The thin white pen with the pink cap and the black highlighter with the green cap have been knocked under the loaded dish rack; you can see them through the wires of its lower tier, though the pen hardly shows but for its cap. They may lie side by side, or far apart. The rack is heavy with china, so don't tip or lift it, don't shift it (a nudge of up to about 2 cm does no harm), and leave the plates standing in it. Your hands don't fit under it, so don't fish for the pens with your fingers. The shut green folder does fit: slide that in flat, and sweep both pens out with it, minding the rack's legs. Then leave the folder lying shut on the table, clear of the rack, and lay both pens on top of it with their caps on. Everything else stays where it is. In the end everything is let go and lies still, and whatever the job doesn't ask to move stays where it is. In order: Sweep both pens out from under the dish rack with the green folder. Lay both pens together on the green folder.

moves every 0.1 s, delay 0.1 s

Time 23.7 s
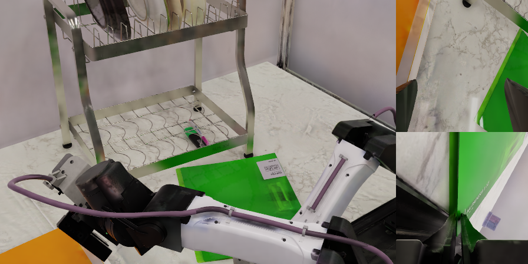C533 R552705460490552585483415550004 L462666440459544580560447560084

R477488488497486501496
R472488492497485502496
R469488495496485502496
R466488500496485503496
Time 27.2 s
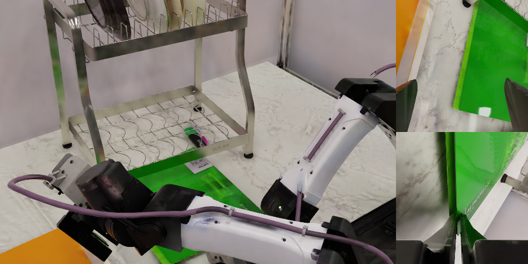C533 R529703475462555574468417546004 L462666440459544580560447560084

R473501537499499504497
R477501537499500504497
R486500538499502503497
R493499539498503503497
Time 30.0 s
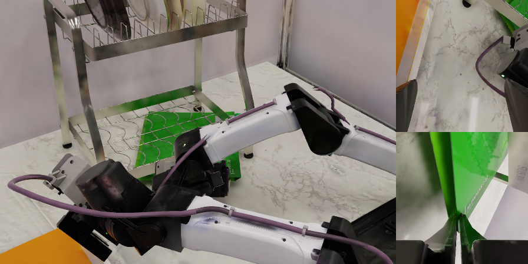C533 R516699511510553584504415553003 L462666440459544580560447560084

R507512498498503496498
R507512499498503496498
R505510499498502498498
R503507499
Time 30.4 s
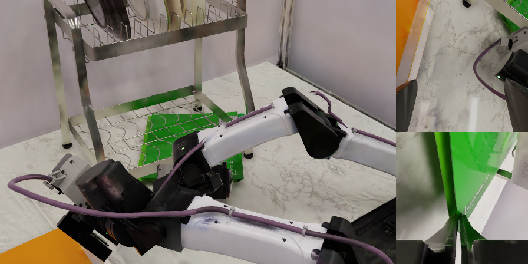C533 R517701511513553584502415553003 L462666440459544580560447560084

R500504498
R499502498
R499501498
R499501498
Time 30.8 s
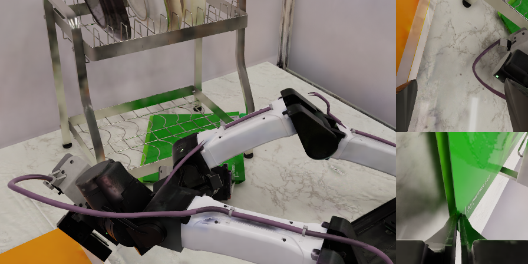C533 R518702511515554583502416554003 L462666440459544580560447560084

hold
hold
hold
hold
R497500495500497500498
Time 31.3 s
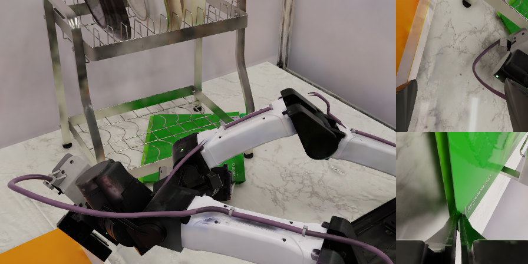C533 R518702511515554583502416555003 L462666440459544580560447560084

R496499491500495500498
R494498480500490499498
R492495470500485498498
R494491457500482499498
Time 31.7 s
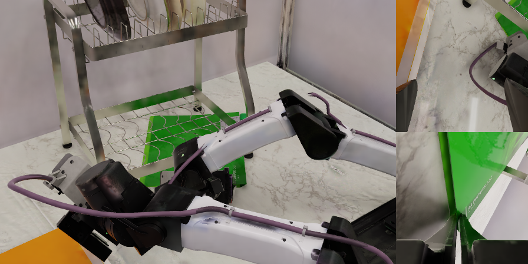C533 R519705510515554583499416554003 L462666440459544580560447560084

R497490449499480501498
R498491457499483502498
R505491461499486503498
R509491465499488503498
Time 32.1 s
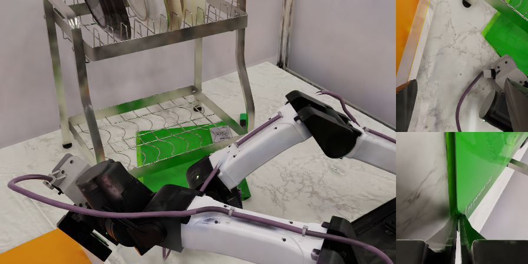C533 R521705496502554584489416554003 L462666440459544580560447560084

R515491465500488502498
R518492461500488502498
R519491457499488503498
R520492457499489503498
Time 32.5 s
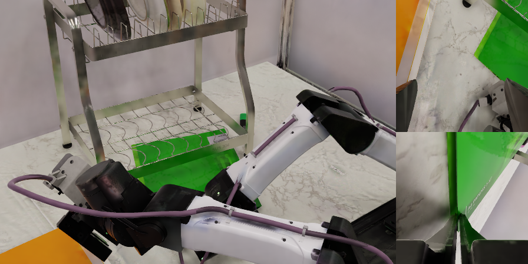C533 R527705487493554584483416552003 L462666440459544580560447560084

R521491458499489503498
R522492459499490503498
R523492461499490503498
R524492460499490503498
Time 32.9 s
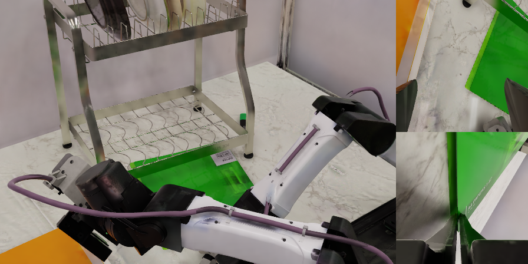C533 R534705475483554583478416550003 L462666440459544580560447560084

R526491460499490503498
R526492461499491502498
R527492461500491502498
R528492461500491501498
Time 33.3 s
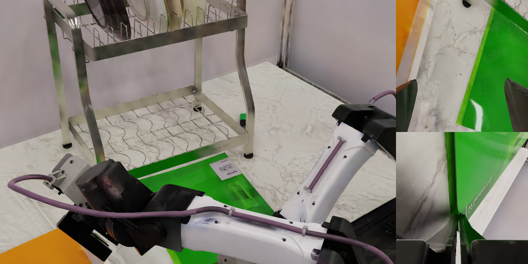C533 R541705462474554580474416548002 L462666440459544580560447560084

R524492470500493501498
R520492477500495501498
R517492483500496500498
R511493490
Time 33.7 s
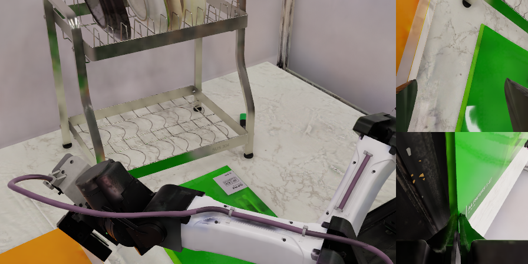C533 R548705452467554577471416547002 L462666440459544580560447560084

R507495495
R505495497501499500515
R504495498501499500515
R505494496501499500514
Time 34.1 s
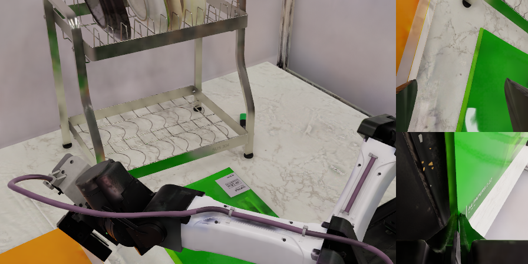C533 R549705451467555577471417547008 L462666440459544580560447560084

R505493494
R509487490502498500500
R512481486502498500500
R517470491501499500500
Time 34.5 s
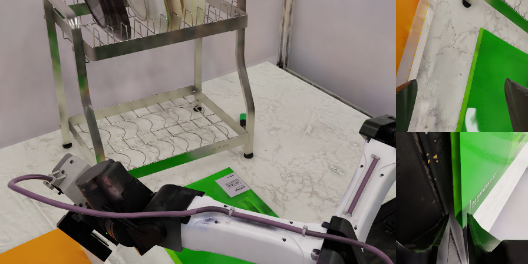C533 R551705450467555577472417548016 L462666440459544580560447560084

R519459497500501501500
R518456516498506504540
R517455532497511506540
R514466532499509505537
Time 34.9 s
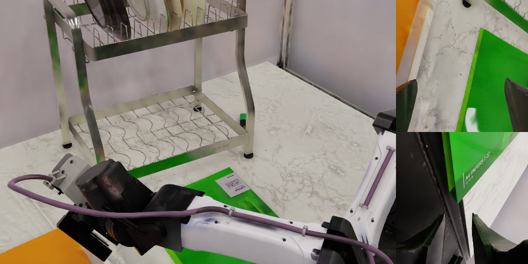C533 R557697450467557575476418552054 L462666440459544580560447560084

R511476537498512505509
R509485540496514506506
R509489536497512506500
R505488537494514509500
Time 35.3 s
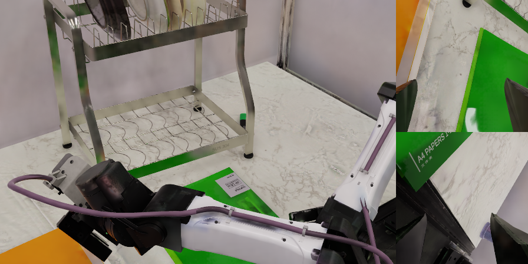C533 R560692460475558578486419556062 L462666440459544580560447560084

R503488536492514511500
R503491531493512509500
R504490534493513510500
R503491535493514511500
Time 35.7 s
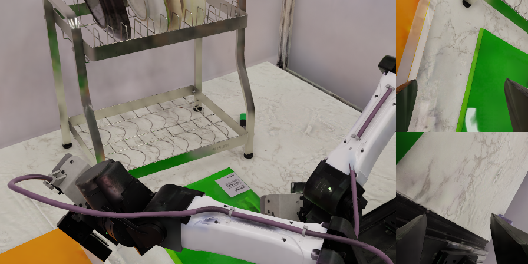C533 R562690471483562577502423563062 L462666440459544580560447560084

R504493531494511509500
R504492535494513509500
R503492536493513510500
R503494531495510508500
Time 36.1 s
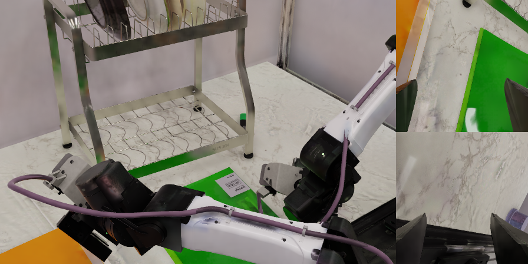C533 R564689481489566574519429567062 L462666440459544580560447560084

R504493535494511508500
R503492536494511508500
R502494531495509506500
R503493536494511507500
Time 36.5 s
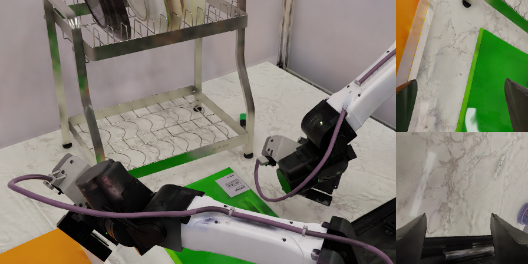C533 R566687492494571570537436568062 L462666440459544580560447560084

R503493537494510507500
R503495531495508506500
R503493535494509507500
R502494536494509508500
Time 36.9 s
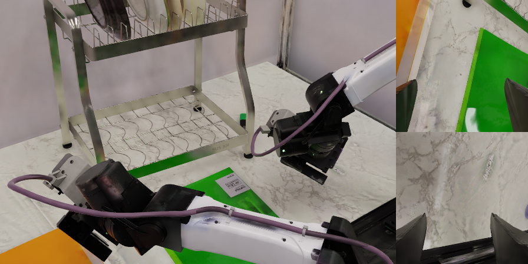C533 R569685504500576565554446564062 L462666440459544580560447560084

R502496531495507506500
R503494536494510507500
R502494536494509507500
R500495531494507507500
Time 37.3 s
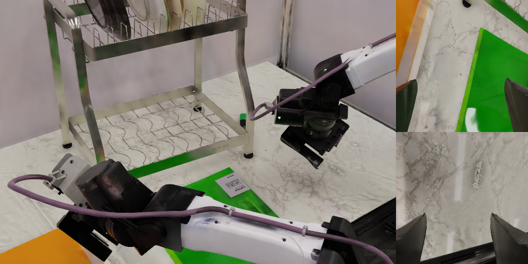C533 R571685513503580559566453559062 L462666440459544580560447560084

R500492536494509508500
R496490537494509510500
R494489533495507510500
R492487539496510511500
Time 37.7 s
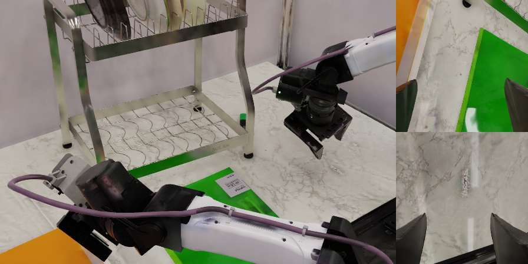C533 R575685523508586551577462552062 L462666440459544580560447560084

R491487541495510512500
R490489535496507510500
R486492540496510510500
R481496540495510510500
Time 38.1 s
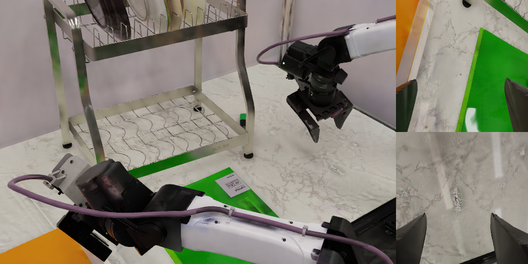C533 R576683534507589545587473540062 L462666440459544580560447560084

R479496535495507509500
R477498538495510509500
R473499536495511509500
R471499535496511509500
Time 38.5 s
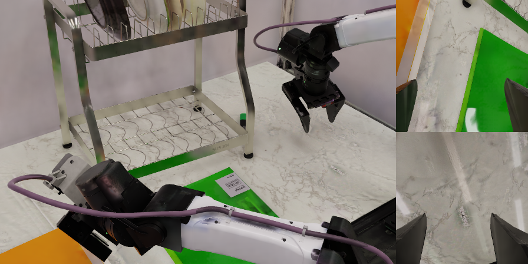C533 R571683544505592538593482532062 L462666440459544580560447560084

R471502536495513509500
R474503534493514509500
R474501532494513508500
R473502534493514508500
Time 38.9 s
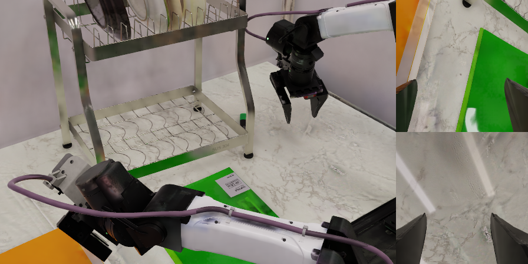C533 R562685556501595531598493518062 L462666440459544580560447560084

R473503532493514508500
R475503529493513507500
R472504527494511506500
R472504522495509504500
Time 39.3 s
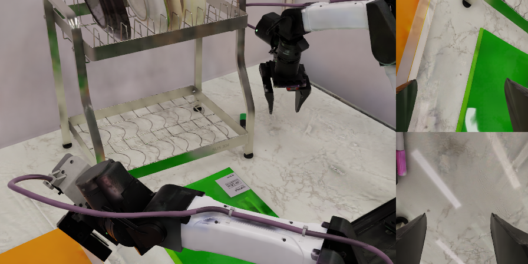C533 R554687565498596526600501506062 L462666440459544580560447560084

R473502519496506503500
R476503514497504502500
R480502508498502500500
R482502506
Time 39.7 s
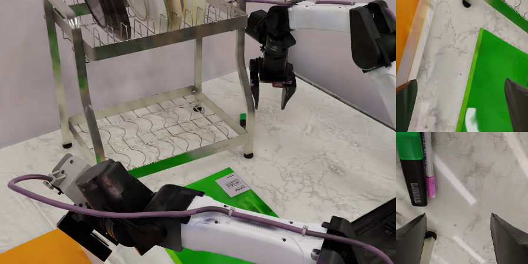C533 R546688572496597523600505497062 L462666440459544580560447560084

R483501505
R484501503
R487501501
R489501501
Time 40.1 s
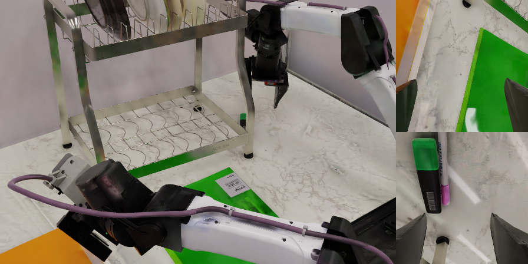C533 R542689574496597523600505496062 L462666440459544580560447560084

R491501501
R489501502
R489502502
R491502501
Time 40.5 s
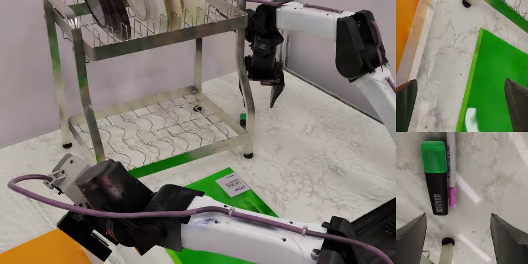C533 R540689575496597522600505496062 L462666440459544580560447560084

R495501500
R497501499
R497500499
R497500500
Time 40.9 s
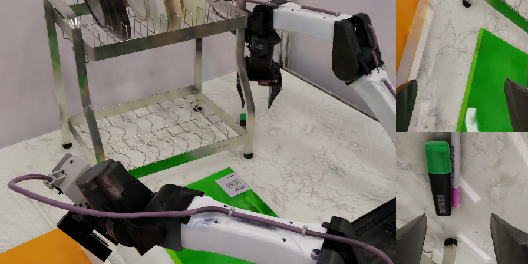C533 R539689575496598521600505496062 L462666440459544580560447560084

R497500500
R497500500
R498500501
hold
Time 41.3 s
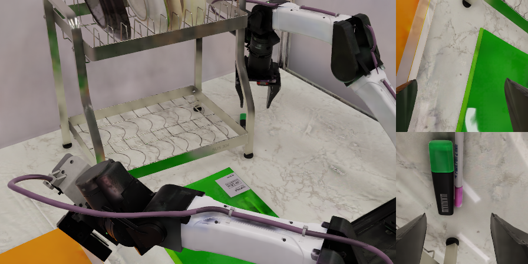C533 R537689574496597522600505497062 L462666440459544580560447560084

R502501502
R502500502
R502500501
hold
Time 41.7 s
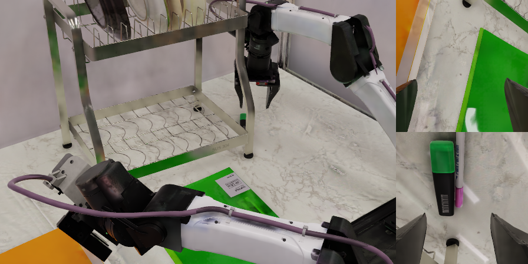C533 R538689575497597522600504497062 L462666440459544580560447560084

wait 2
R499506502
R497511504
R494523508
R491531511
R490528512
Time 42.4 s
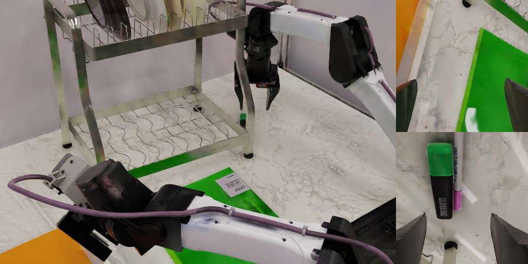C533 R538692575498598521600503497062 L462666440459544580560447560084

R490524511
R490516512503500503500
R490511512504500504500
R491512510503500503500
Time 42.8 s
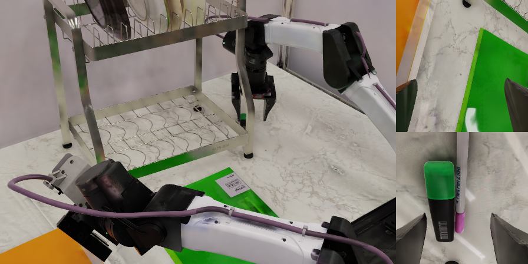C533 R536700576499598520600502498062 L462666440459544580560447560084

R494515507
R496516505
R497516504
R498516503
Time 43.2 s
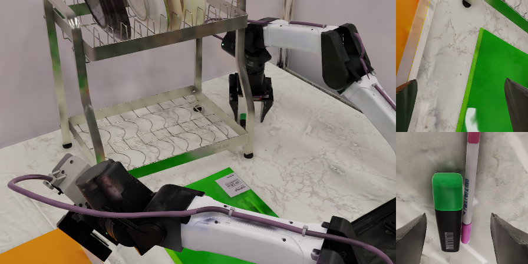C533 R535702578497597522600503498062 L462666440459544580560447560084

R498516502
R499516501
R499513502
R500511501
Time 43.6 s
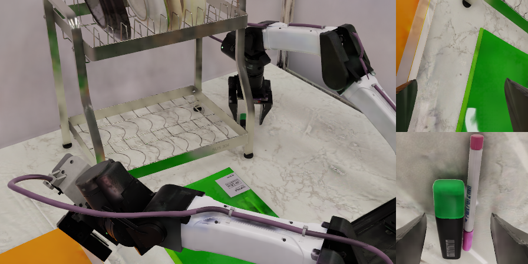C533 R534705578497597522600504498062 L462666440459544580560447560084

R500509501
R500508501
R500507501
R500506501
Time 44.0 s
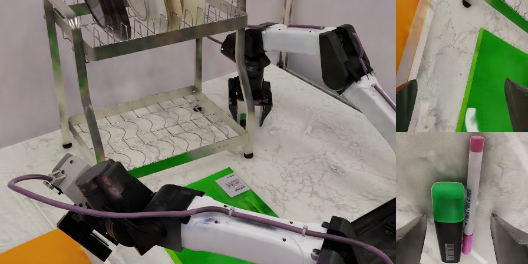C533 R534706578497597522600504498062 L462666440459544580560447560084

R500506501
R500505501
R500505501500500500460
R500505501500501500460
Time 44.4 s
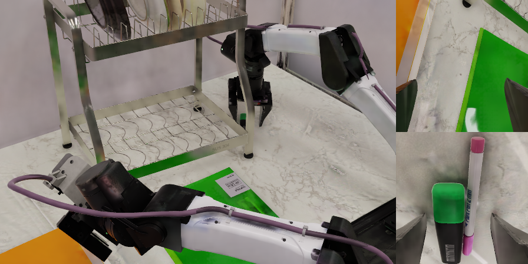C533 R534706578497597522600504498058 L462666440459544580560447560084

R500505500499501501460
R500505500499501500464
R500505500499500501464
R499505499499500500464
